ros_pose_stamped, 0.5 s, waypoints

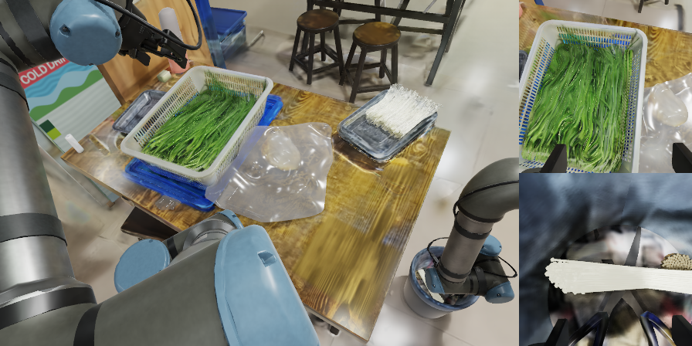R 426 -360 182, -10 14 -98, 80 60 0, 87. L 371 434 1126, 48 0 -88, 0 -100 0, 88. Camera -112 13 1472, 55 30 -78, 31 -94 -15
right_pose: {position: {x: 0.4256, y: -0.3602, z: 0.1818}, orientation: {x: -0.445, y: -0.892, z: -0.040, w: 0.077}}
right_gripper: {position: 0.0874}
left_pose: {position: {x: 0.3712, y: 0.4341, z: 1.1257}, orientation: {x: -0.969, y: 0.000, z: -0.248, w: 0.002}}
left_gripper: {position: 0.0876}

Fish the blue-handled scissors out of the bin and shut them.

right_pose: {position: {x: 0.4276, y: -0.3545, z: 0.1696}, orientation: {x: -0.445, y: -0.891, z: -0.040, w: 0.077}}
